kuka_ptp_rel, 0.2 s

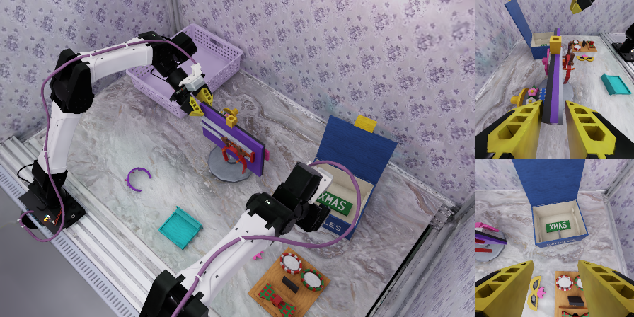R joints 2 78 67 -38 0 0, 377 -294 204, 66 1 -75, 2 -100 -1, 61. L joints -7 125 111 -64 60 75, 440 114 174, 2 -87 -49, -100 -3 2, 28. Camera -68 -481 1057, 42 38 -82, 67 -74 -1

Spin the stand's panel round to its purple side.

R: PTP_REL {A1 0.85, A2 -0.60, A3 -0.81, A4 1.90, A5 1.32, A6 1.90}
R: GRIP(56.9)
L: PTP_REL {A1 0.04, A2 -0.01, A3 -0.09, A4 -0.32, A5 0.29, A6 0.23}
L: GRIP(26.8)
